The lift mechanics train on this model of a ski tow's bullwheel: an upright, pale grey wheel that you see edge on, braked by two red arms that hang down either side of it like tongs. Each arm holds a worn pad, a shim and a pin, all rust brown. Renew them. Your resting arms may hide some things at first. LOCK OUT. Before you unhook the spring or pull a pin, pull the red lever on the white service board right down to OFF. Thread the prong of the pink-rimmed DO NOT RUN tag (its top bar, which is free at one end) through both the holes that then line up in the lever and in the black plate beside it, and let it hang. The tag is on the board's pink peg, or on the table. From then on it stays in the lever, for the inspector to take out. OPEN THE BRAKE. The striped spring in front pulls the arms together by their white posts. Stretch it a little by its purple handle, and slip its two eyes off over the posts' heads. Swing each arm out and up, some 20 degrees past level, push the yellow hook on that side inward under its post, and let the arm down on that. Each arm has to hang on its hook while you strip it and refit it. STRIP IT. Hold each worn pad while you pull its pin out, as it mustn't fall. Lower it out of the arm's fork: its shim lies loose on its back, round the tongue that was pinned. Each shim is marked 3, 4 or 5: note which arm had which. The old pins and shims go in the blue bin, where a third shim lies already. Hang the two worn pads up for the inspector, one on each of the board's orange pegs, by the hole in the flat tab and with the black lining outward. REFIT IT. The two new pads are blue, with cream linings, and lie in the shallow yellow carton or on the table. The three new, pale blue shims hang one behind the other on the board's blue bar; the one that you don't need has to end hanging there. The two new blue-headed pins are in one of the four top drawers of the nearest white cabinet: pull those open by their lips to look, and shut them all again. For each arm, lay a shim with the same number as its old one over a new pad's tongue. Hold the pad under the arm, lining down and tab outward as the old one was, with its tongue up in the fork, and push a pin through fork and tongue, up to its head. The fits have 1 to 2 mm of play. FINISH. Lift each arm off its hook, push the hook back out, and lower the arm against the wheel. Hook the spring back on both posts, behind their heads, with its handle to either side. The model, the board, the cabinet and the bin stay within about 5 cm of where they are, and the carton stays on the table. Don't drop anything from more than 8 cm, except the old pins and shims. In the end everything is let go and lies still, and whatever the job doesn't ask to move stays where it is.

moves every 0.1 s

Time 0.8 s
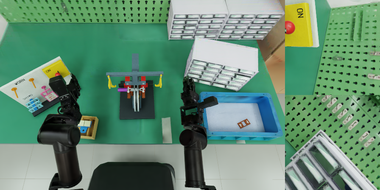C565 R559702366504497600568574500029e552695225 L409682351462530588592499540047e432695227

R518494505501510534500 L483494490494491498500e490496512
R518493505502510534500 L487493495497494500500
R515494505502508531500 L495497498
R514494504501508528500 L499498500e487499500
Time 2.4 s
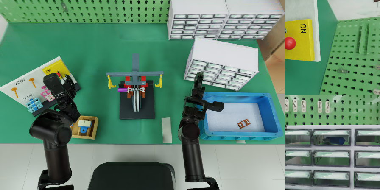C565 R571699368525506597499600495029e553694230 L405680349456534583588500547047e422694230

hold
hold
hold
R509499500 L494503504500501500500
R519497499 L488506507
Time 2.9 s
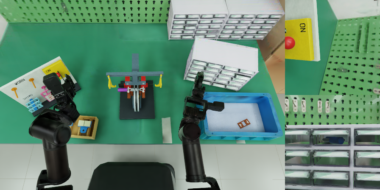C565 R571699369524506597498600494029e554694230 L405680349457534584589499546047e421693230

R538494499 L483508511500501501500
R549493499e542494499 L483509515e476492504
R543495505e540492505 L484508517e478491508
R527494512 L488507518
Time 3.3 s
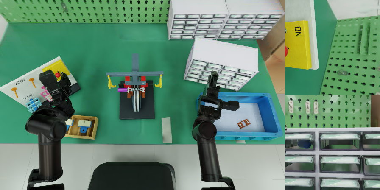C565 R588697369525506597498600495029e567692230 L398684355457534584589500545047e414691231

R512497519 L494504514
R509498523 L496501510
R506498519 L498500505
R503498513e510491513 L499499502e492497501
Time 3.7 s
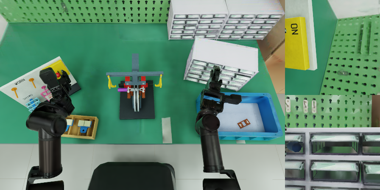C565 R592697377525506597498600495029e569689238 L396686359458534584589500545047e413690233

R501499506e510494506 L499498501e492497500
R500499502
R499500501
hold
hold
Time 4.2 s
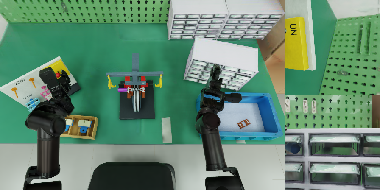C565 R592696378525506597499600495029e571687240 L396685359458534584589500545047e411689233

R500501500501500500471 L500500500500501500469
R500501500501500500471 L500500500500501500469
R499501500500500500483 L500500500500500500479
R499501500499500500495 L500500500500500500492
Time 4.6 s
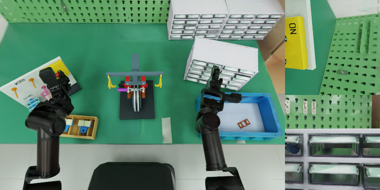C565 R592696378525505597499600495006e571687240 L396685359458534584590500544024e411689233

R499501500499500500495 L500500500500500500492
R499501500500500500495 L500500500500500500492
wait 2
R497501491
R495501482
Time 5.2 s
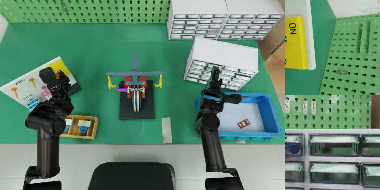C565 R591696376525505597499600495006e571688237 L396685359458534584590500544024e411689233

R493501474 L503505495
R491501469 L506510491
R491501468 L508516488
R491501468e510504468 L508519488
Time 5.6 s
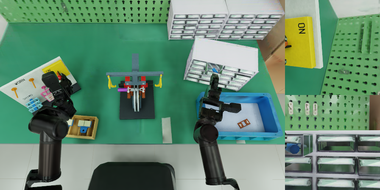C565 R589696364526505597499600495006e572692226 L398689356458533585590500545024e411691229

R491501469e512502470 L507523490e497503485
R491501470 L506525491e496502486
R493501478 L505528493
R495501485 L504530494
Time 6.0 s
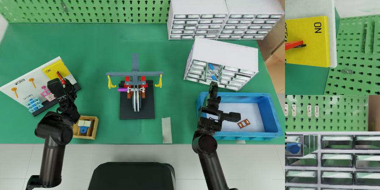C565 R586696354526505597499600495006e574692217 L400696353458532585589499545024e411692224

R497501493 L502530497
R498501497 L501530498
Re508497500 L499528501
Re508497500 L497527503
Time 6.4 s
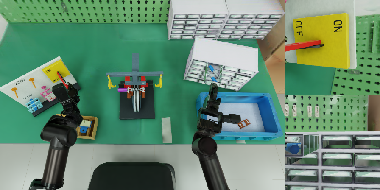C565 R586696353526505597499600495006e575692215 L400706354458533585590500544024e412692223

L496526505e497498503
L494524507e496498505
L492522509
L491519511
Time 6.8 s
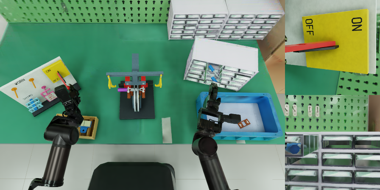C565 R586696353525505597499600495006e576692215 L398715357458534585590500544024e412692225

L492514510
L493510508
L496505505
L498501502
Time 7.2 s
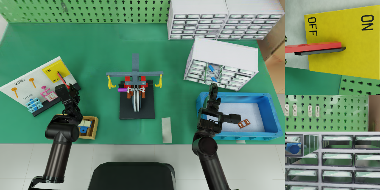C565 R586696353525505597499600495006e576692215 L396719359458534584590500544024e412691227

hold
hold
R499500500500500500516 L498500501
R499500500500500500516 L498501502
R499497492500500499512 L498501502
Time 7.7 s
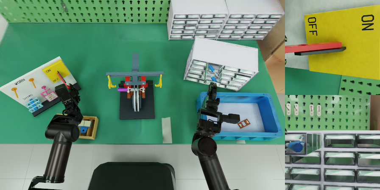C565 R584697353524506597499600495018e576692215 L396719360458534584590500544024e412691227

R501492483499502497500 L498501502
R504477480496505486500 L498501501
R505464482493508478500
R504465492487500474500
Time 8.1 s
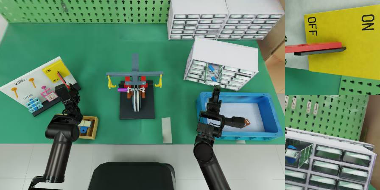C565 R585689346532510594521596482020e582689212 L396719360458534584590500544024e412691228

R502473500480492474500 Le494497502
R505480505477487475500 Le493497502
R502486508475484478500
R504491509474482480500
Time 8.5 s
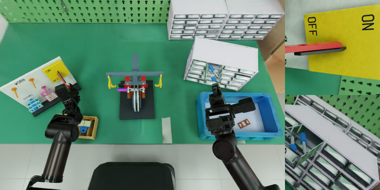C565 R584688347519539590556571457020e603674217 L396719360458534584590500544024e411691228

R503491511474481482500
R505492512477483484500
R505492514479484486500
R504495512481487489500
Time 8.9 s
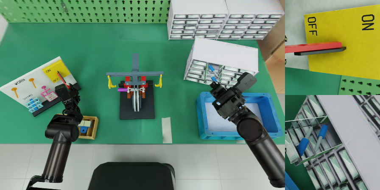C565 R584690349508568573580540454020e613658229 L396719360458534584590500544024e411691228

R504492513485490491500
R503493511491493494500
R501492509496496497500
R501495505
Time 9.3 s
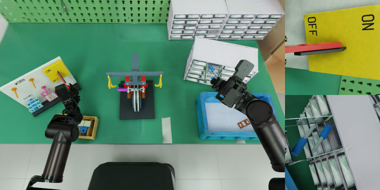C565 R585690351508577564587527458020e612654238 L396719360458534584590500544024e411691228

R500496503
R500497502
R500498502
R500498502
R500498501
R500498501
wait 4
R504497504502495497500 L499500501499500500540
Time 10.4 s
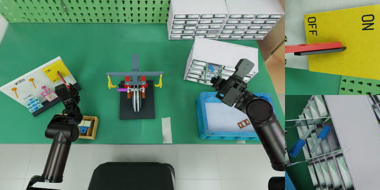C565 R584688353507576565587527460020e612653239 L396719360458534584590500544029e410691227

R507494507504490493500 L499500501499500500540
R517491512506482486500 L504495491500500499540
R520488516507475481500 L509492481500500499527
R523487517505473479500 L509494473501500499515
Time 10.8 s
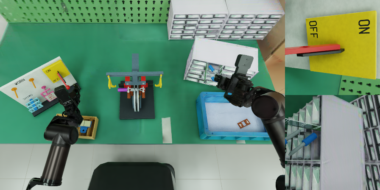C565 R589685358501569573599509491020e614647241 L397717355458534584589499545075e410691224

R519487518502471479500 L506497469501499497507
R511494516491474482500 L489511469502495493500
R503500514482478485500 L475522472505492489500
R488504513475486491500 L464531474504490491500
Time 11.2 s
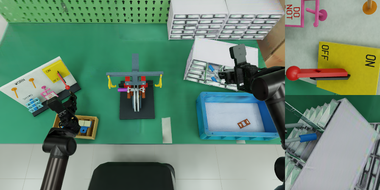C565 R593687363493582557595488528020e608637254 L391721344455533583585487551080e411693214

R483509508470494493500 L458534475502490495500
R482512507479497495500 L465523487498493505500
R491514507488499496500 L474514496495496513500
R501523501494500498500 L487503503497499511500
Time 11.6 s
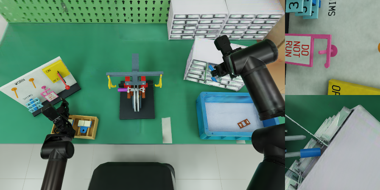C565 R587693365496594533593492536020e592629272 L378729340445531578581495559080e411693212

R501523501 L494502504497500507500e491496507
R502520499 L499500503499500504500e492497505
R501516499 L501499502
R500509499 L503501500
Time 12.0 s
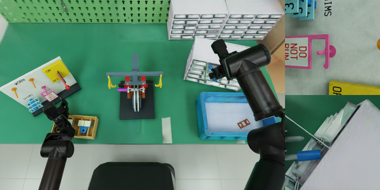C565 R587699366496594533593491536020e591631273 L377729340443529577580500559080e409692214

R501505499
R501502499e499496501
hold
R504501499
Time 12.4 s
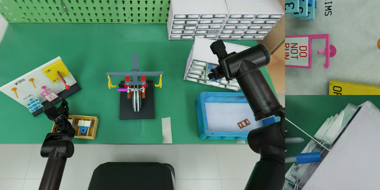C565 R587700366496594533593491536020e591631273 L377729340443529577581500559080e409692214

R503501499
hold
hold
hold
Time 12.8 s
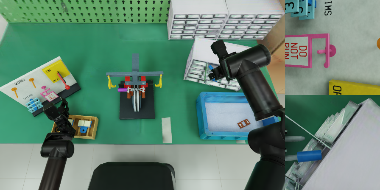C565 R587700366496595532593491536020e591631273 L377729340443529577581500559080e409692214

hold
hold
R501500500499501500480 L494503508498500498500
R501500500499501500480 L489506517496499496500
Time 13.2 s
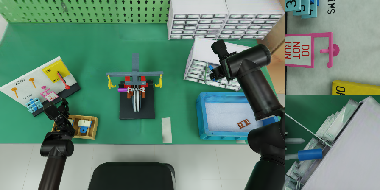C565 R588700366497595532593491535014e591631273 L376731342444532576581500559080e409692216

R499500500500500500486 L483504524497498497500
R499500500500499500486 L482505526498499497500
R499500500500500500486 L486505519
L489502513
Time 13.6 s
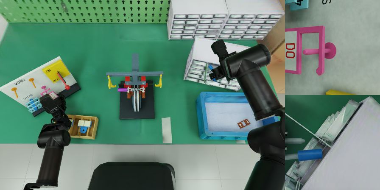C565 R588700366497595532593491535014e591631273 L371733350444536575580499560080e408690225

L495501506
L498500503
L500500501
hold
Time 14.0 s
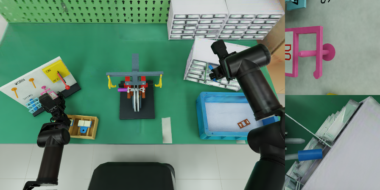C565 R588700366497595532593491535014e591630273 L370733351444536575580499560080e408690227

hold
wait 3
R500491500 L500500500500500500460
R501482500 L500500500500500500460
R500470503 L500500500500500500460
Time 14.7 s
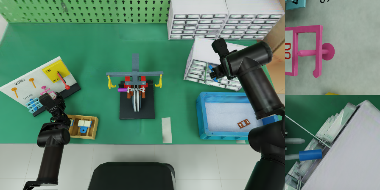C565 R587696365496595531593492535014e591629273 L370733351444536575580499560056e408690227

R502465503 L500500500500500500460
R499469502503499499490 L500500500500500500460
R494475500506499499490 L500500500500500500460
R478484494515497500490
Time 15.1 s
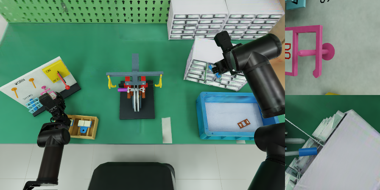C565 R586686366498594535593489535014e593625272 L370733351444536575580499560056e408690227

R464491490523495501490e542532460
R452497481529493501490e543541448
R448498478533492500490
R441506473531492501490
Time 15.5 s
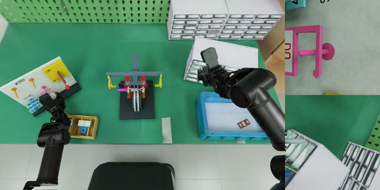C565 R565680361492565575590472534014e609642252 L370733351444536575580499560056e408690227

R442512470528494501490
R448529469516498504490
R456546469504502508490
R475558477489508511490
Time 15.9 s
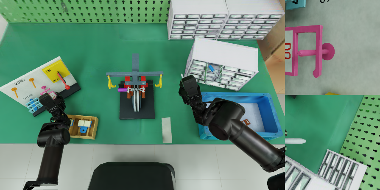C565 R548688352489547588592470527014e611652243 L370733351444536575580499560056e408690227

R490564481477511513490e481529502
R505559490473513513490e480523508
R510556493471513514490
R515554495470513512490
